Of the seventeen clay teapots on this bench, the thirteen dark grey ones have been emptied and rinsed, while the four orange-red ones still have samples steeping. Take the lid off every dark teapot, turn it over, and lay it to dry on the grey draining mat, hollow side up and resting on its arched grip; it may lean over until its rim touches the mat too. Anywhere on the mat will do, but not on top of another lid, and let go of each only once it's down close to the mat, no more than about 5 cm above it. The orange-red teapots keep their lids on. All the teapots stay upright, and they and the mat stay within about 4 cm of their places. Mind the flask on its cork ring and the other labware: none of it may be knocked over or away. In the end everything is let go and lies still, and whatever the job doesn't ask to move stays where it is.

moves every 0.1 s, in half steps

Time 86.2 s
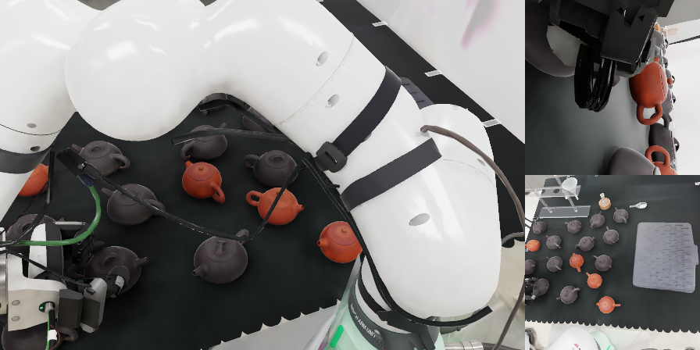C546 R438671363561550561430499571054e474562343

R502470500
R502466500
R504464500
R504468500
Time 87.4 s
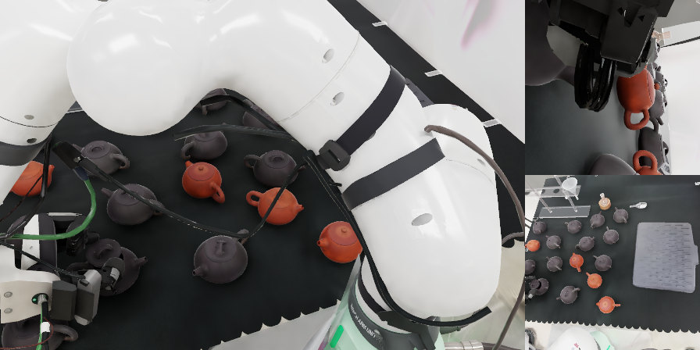C546 R437666363561549562430499571054e475560342

R512500495
R510504497
R504506498
R500506500
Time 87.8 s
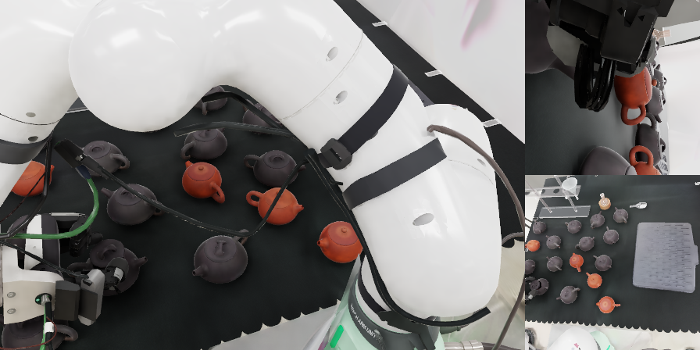C546 R439666363562549562430500571054e475559342

R496506500
R496506500
R496506500
R496504502
R498504502
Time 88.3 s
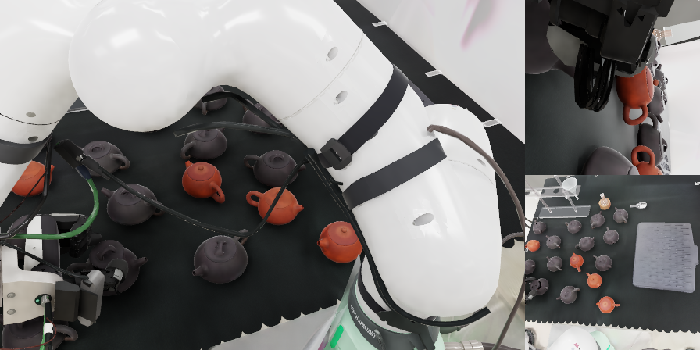C546 R439666363562549561430500571054e475558342

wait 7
R498494498
R498486498
R500466500
R500448502
R509428511500500504490
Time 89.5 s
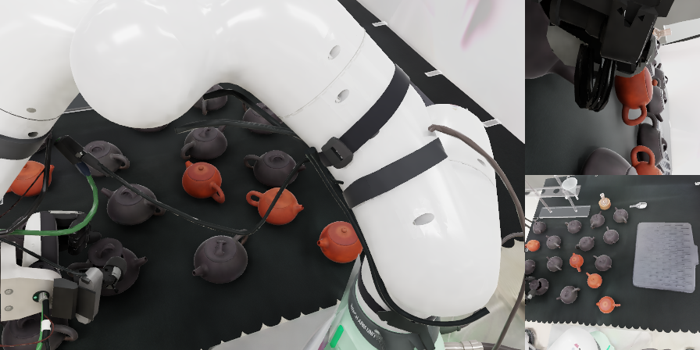C546 R438664363562550561430499572054e477556343

R518416522499502510490
R538418540494508523490
R556426557492512537490
R576436579489516551490
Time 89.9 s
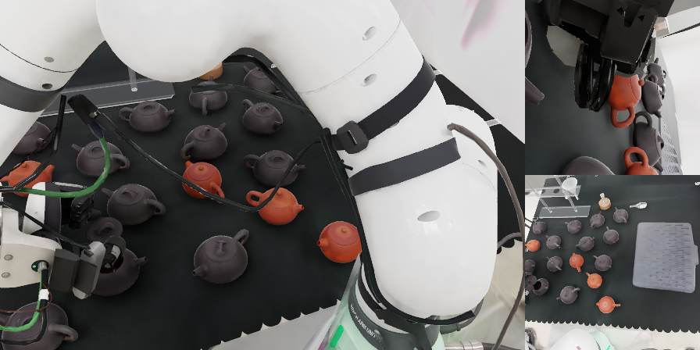C546 R440655369558559556435493575054e485545345

R594442593488520562490
R611448605489520565490
R622452610489520567490
R632458617489520567490
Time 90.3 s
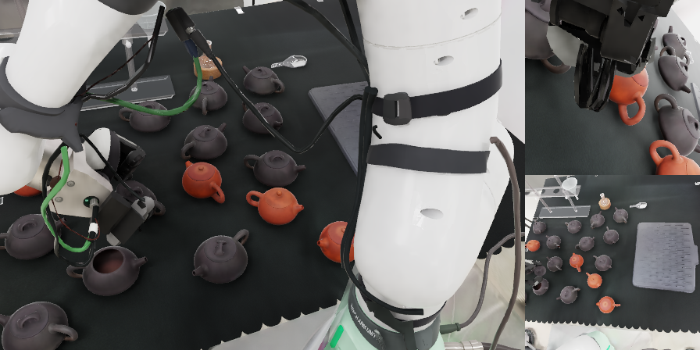C546 R451650386541580544450479584054e509525346

R635464621489520569490
R637472627491520569490
R636476629491520569490
R632482629491520567490
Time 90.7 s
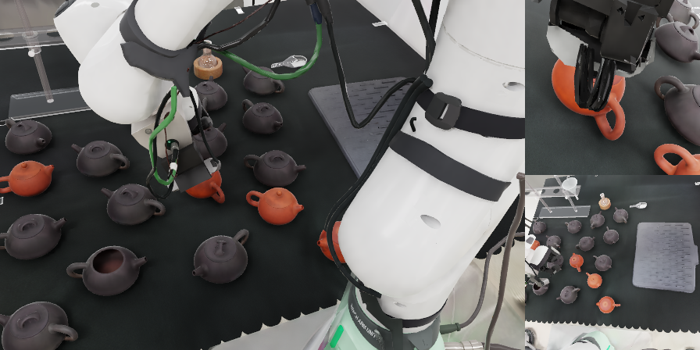C546 R470647407515593534471471591054e532515339

R625486628490520563490
R617490625490518559490
R609496624491516555490
R598500619491514551490
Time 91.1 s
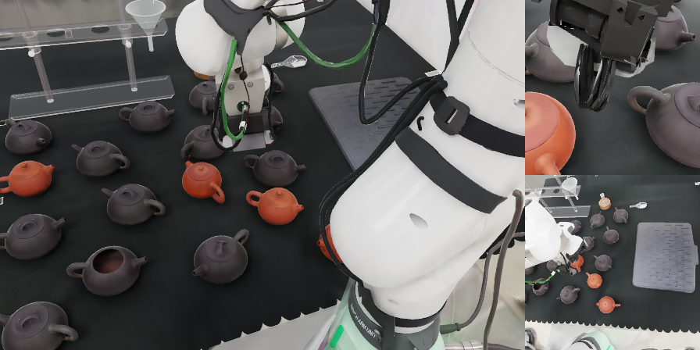C546 R487646426491595529490470595054e541513337

R592504617493512549490
R588512618492510545490
R585520626492510543490
R588528640490510543490
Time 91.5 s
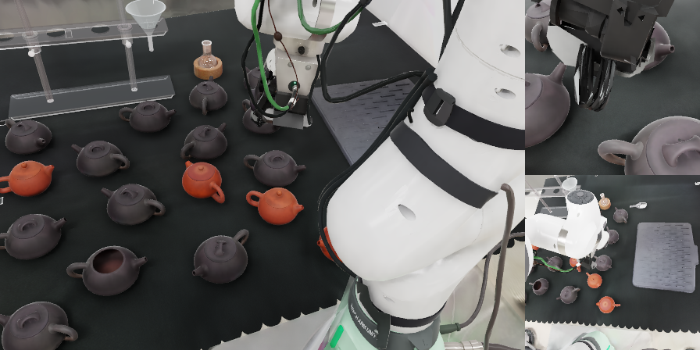C546 R505645444465589529510473596054e544515345

R591534650488510543490
R598542657485510546490
R601548665485510548490
R601554669485508548490
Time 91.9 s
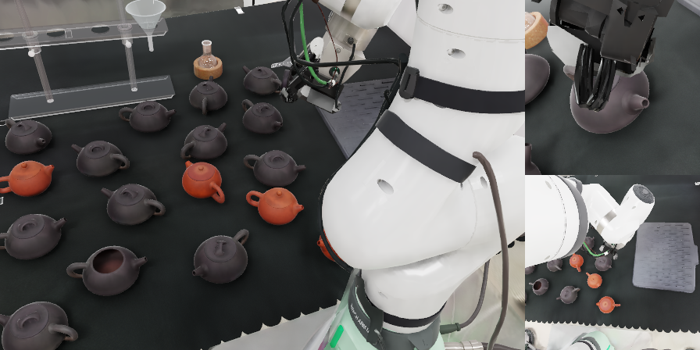C546 R522648466447580529525482595054e543521364

R599562669487508550490
R593570662487506548490
R586576656488506545490
R570584638490502537490
